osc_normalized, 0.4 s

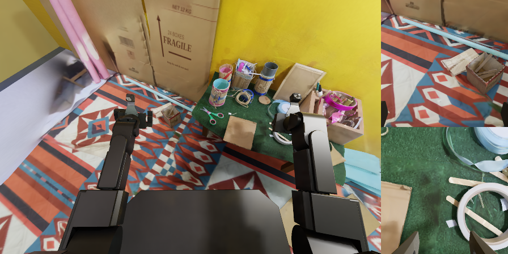R 527 -326 100, 49 -10 -87, -19 -98 1, 44. L 605 266 94, 84 9 -53, 1 -99 -16, 99. Base. Camera 220 25 615, 51 1 -86, 0 -100 -2

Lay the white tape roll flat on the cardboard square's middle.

[-0.062, -0.046, -0.001, 0.031, 0.081, -0.043, 0.18, 0.000, 0.000, 0.000, 0.000, 0.000, 0.000, -0.98, 0.000, 0.000, 0.000]
